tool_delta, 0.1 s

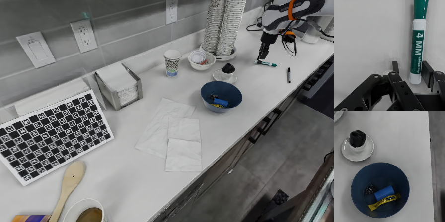R 550 557 913, 3 100 -1, -32 0 -95, 38. Camera 576, 1 74 67, 100 -1 0

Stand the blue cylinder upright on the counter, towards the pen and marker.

R498508449499503500500
